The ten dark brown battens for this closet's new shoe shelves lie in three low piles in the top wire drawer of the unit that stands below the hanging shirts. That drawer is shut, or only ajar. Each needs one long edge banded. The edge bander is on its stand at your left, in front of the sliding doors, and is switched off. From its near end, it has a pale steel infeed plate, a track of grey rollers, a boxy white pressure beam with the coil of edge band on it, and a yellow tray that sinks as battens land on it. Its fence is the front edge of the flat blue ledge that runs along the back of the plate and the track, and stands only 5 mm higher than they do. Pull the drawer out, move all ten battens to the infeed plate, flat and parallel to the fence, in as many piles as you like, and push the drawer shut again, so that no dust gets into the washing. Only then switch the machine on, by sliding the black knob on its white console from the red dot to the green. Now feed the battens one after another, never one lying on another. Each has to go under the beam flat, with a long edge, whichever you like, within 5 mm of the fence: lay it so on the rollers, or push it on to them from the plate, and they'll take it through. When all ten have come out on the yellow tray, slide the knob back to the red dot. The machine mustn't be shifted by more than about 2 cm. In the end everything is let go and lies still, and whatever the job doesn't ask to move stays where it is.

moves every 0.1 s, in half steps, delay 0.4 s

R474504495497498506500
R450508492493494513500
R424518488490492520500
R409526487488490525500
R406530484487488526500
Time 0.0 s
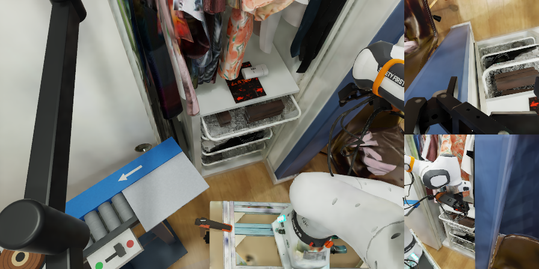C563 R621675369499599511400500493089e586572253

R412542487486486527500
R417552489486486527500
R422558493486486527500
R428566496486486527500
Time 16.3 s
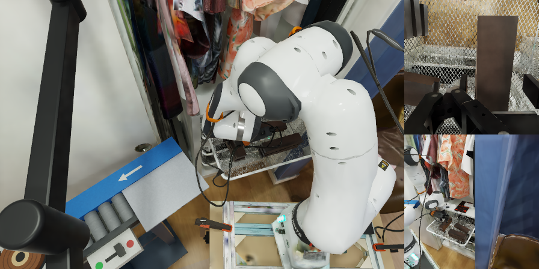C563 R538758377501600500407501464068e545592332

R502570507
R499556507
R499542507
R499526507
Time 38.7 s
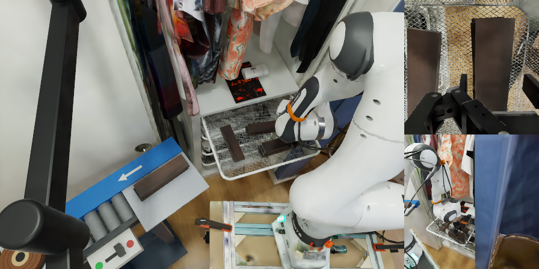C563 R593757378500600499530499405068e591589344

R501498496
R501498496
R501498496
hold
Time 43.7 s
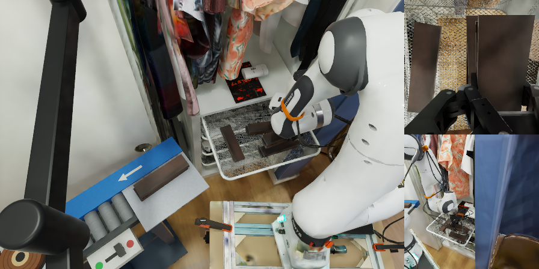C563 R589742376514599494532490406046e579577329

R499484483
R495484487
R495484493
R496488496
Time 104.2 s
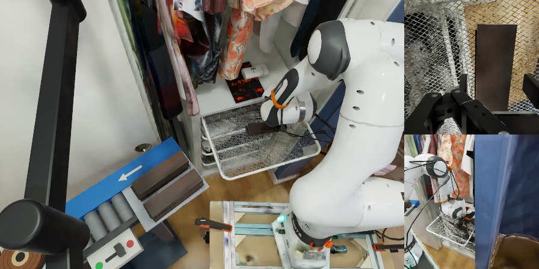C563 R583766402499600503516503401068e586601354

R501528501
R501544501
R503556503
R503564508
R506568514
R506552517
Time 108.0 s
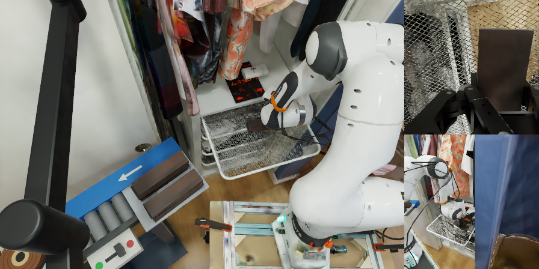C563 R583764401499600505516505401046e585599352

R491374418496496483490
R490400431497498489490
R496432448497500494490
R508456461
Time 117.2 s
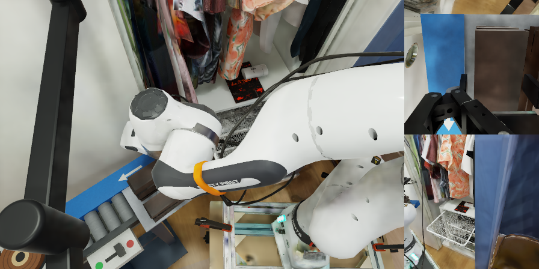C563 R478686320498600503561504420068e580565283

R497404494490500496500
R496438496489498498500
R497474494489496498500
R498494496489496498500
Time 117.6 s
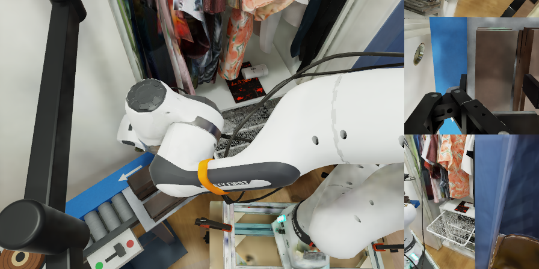C563 R478677320499600505560505420068e584565281

R497500494489496498500
R496498496490494499500
R494498497493496499500
R491498498496496499500
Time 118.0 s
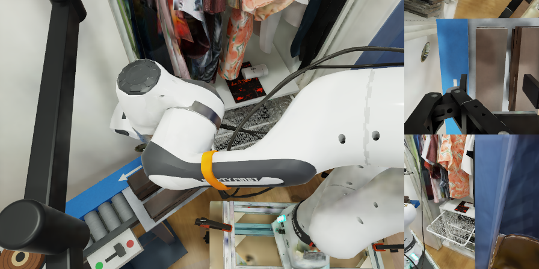C563 R478667320499600505559504419068e587565279

R494500497
R494500497
hold
hold
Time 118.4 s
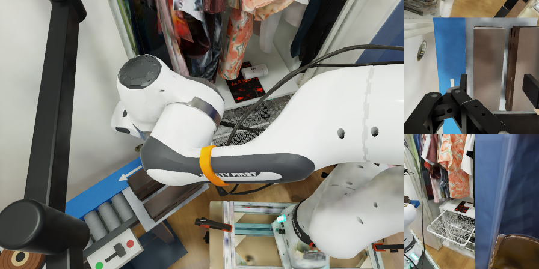C563 R479667320500600501560501420068e587565279

hold
hold
hold
hold
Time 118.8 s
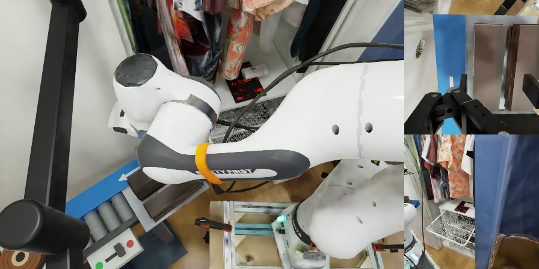C563 R478667320500600500561500421068e586565280

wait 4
R524502522500510497460
R544504543497520494460
R557506556498526493460
R568508565498532493460
R572510566500534492460
R576510565501536490465
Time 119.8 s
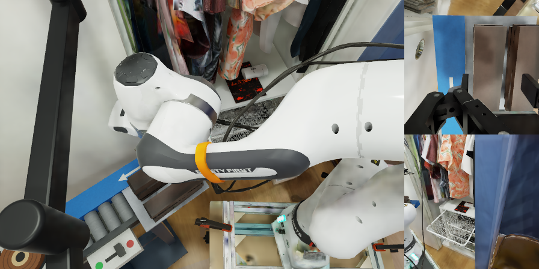C563 R479667321501600499559499419055e586565280

R578512566501538490474
R581512569502538489484
R582514567502538489494
R585520564504538487500
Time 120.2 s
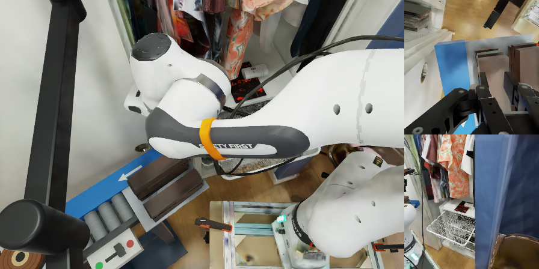C563 R487668330504600496549494413021e586565281

R587524559504538487500
R587528553504538487500
R590536544502540486500
R591542537502540486500
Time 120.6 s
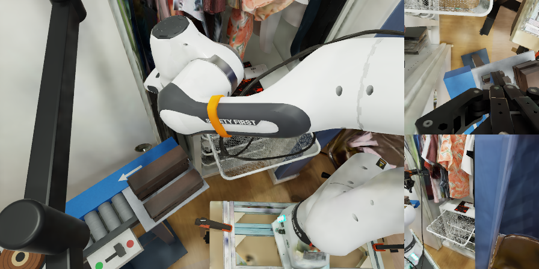C563 R497669340508599493532490406000e587565281

R593550526502540486500
R593558517502540486500
R590560512502538486500
R587564506504538487500
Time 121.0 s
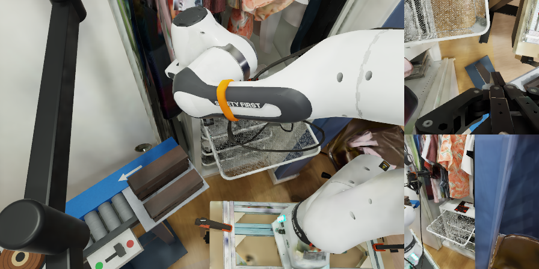C563 R509672348512599489514488402000e587565282

R582568502505536488500
R581570501507536490500
R581572498507536490500
R581574498507536490500
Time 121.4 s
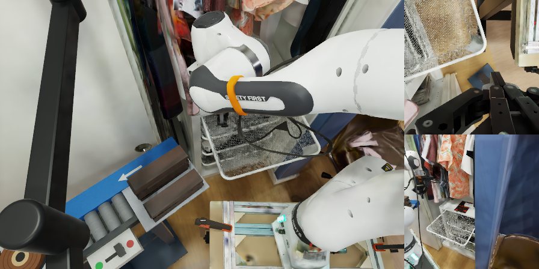C563 R522680350516597484495484401000e587565282

R581574498505536488500
R581574501505536488500
R581576501505536488500
R579576500505534488500
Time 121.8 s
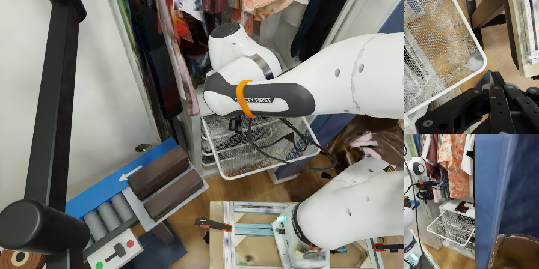C563 R535690349519596478475483405000e587565283

R579576500505534488500
R581576498504534487500
R581576498504534487500
R581578498504536487500
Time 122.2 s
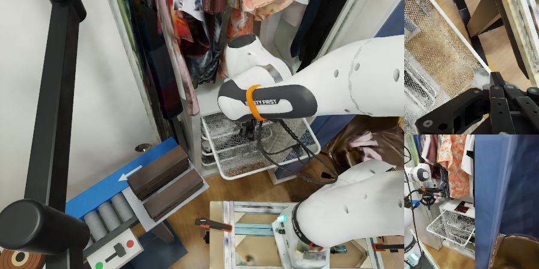C563 R546699348520594474459484410000e586565285

R579578497504536487500
R579578497504534487500
R580578495504534487500
R579578494504534487500
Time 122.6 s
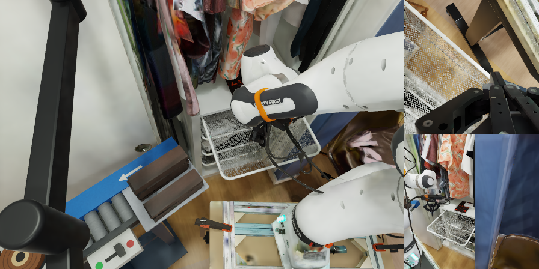C563 R556707347520593470446485418000e585565288

R579578494502534486500
R578578493502534486500
R578578493501534487500
R576578491501534487500
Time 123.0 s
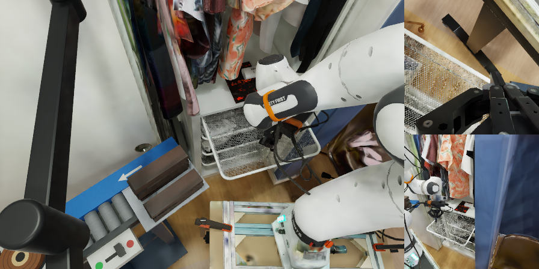C563 R567717346519592466432488428000e583565296

R579578491501534487500
R576576491501534487500
R569572496501530487500
R554558501501524490500
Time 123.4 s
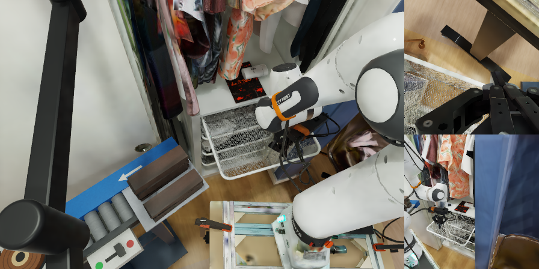C563 R580727345518590461419491443000e582568308

R545552504501520490500
R538544505502518491500
R534540504502516491500
R530536503504514493500
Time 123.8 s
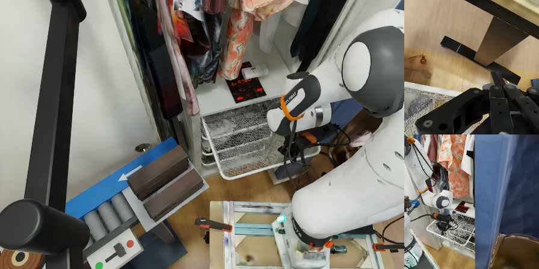C563 R589735343516589457411494455000e582571317

R526532502504510493500
R521528501503510494500
R520526502504508496500
R519524503504508496500
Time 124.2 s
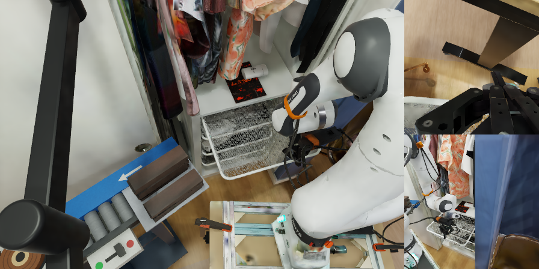C563 R595740343515588455407496462000e582574324

R517524502504508496500
R514522502504508496500
R509518502504506496500
R506514503504504496500
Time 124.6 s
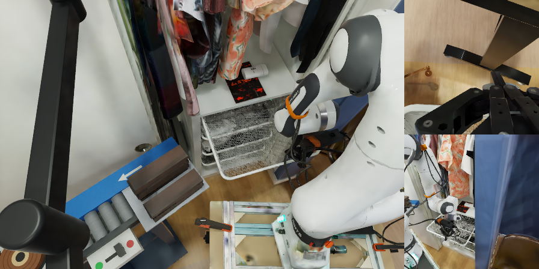C563 R598743342514588454406497466000e583576328

R503512503506504497500
R503510503504504498500
R503510503
R503508500
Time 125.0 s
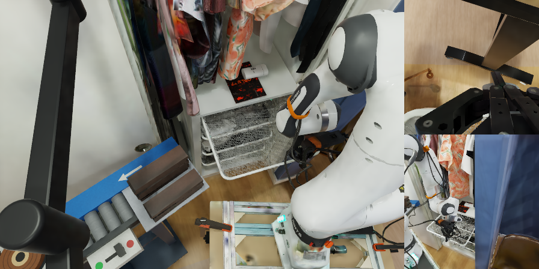C563 R600744342514587453405498468000e583578330

R501506499
R499504499
R496500499
R494500497
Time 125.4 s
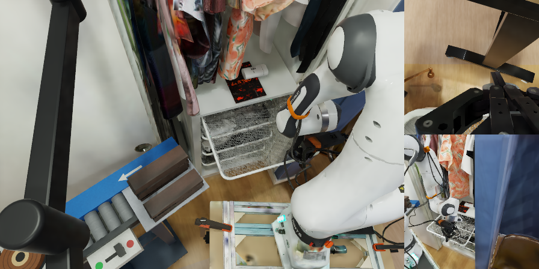C563 R600745343514588454405499470000e583578331

R496498499
R496498499
hold
hold
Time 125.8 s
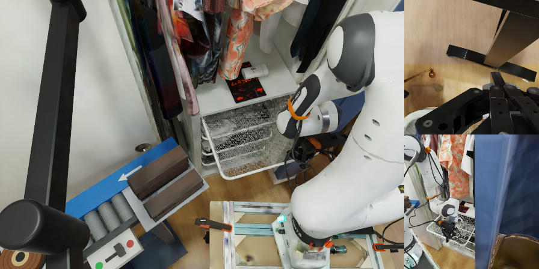C563 R601746343514588454405500470000e583579332

hold
hold
R500516497
R499534499
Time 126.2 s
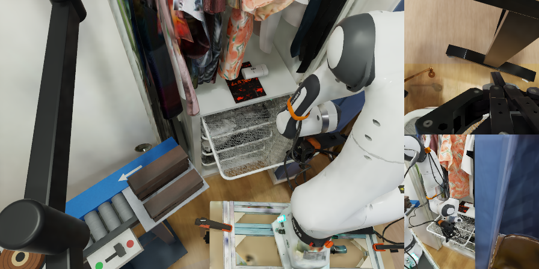C563 R600746343514588455405500470000e583579333

R499552499
R501566499
R499568507
R498564520
R494548536
R491534546
R488522554504502501500
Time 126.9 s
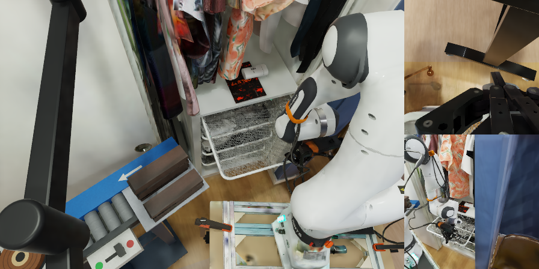C563 R600752342514588455405499469000e583583337

R487514556509502502500
R482510570517502505500
R477510584526502507500
R473510595532502510500
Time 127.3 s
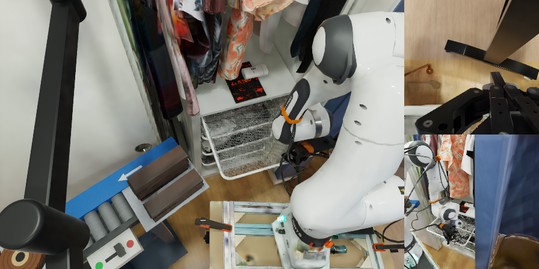C563 R599757346514589456405500469000e582587342

R469508605533502511500
R468506609534502513500
R468504609534502513500
R468504612537500513500
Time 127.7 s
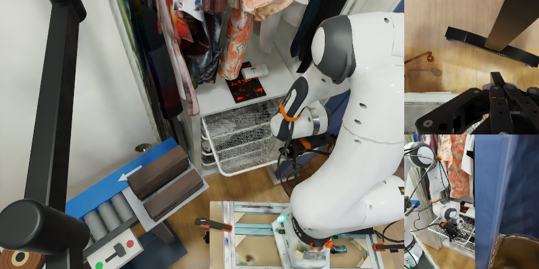C563 R596758355512593465405500469000e582588343

R469506613537498513500
R471508612536498511500
R472510613536496511500
R474512614536496511500
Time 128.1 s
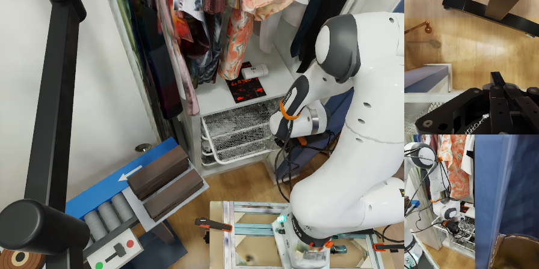C563 R591759369506598482404500471000e584589344

R474514614536496511500
R475514616537496510500
R474514617537496510500
R475514616537496510500
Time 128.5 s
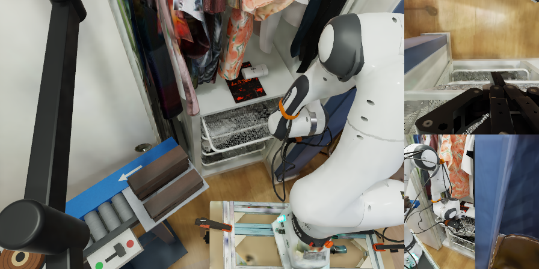C563 R586758383499600501404500471000e587591346

R479514606534494507500
R481514597531494507500
R485512584524494503500
R489512574520494502500
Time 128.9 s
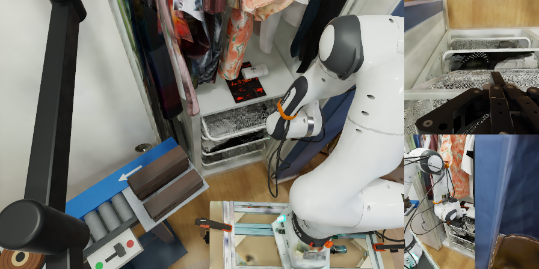C563 R582758395494598516404499472000e589595349

R491510565514494499500
R493508561510494498500
R496508551507494498500
R498508547506494497500
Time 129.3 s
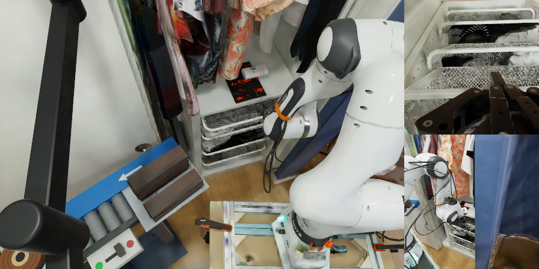C563 R578759407489595531404498472000e591601354

R499506543506494497500
R499506540504494496500
R499506540503496497500
R500506541503496497500
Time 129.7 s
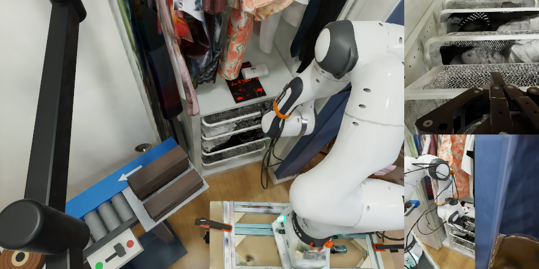C563 R576759412488593533404498472000e591603355

R499506540503496497500
R501506534501496496500
R503506527
R504508522
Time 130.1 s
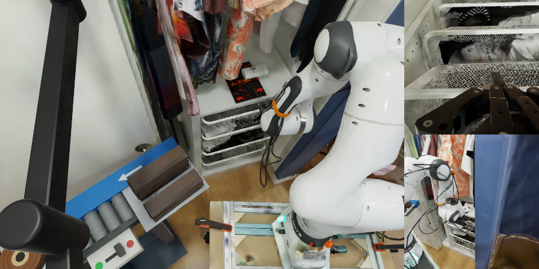C563 R576759415488593535404498471000e591604355

R504508520
R505508518
R505508518
R504508517
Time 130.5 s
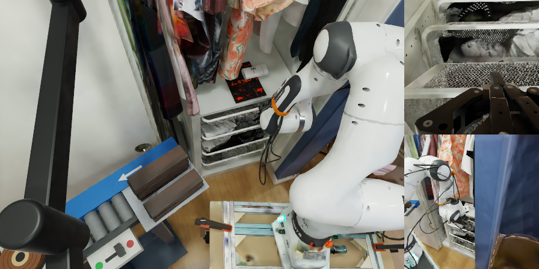C563 R575759417488593535404498471000e591604356

R505506513
R502504507
R500502506
R500500506
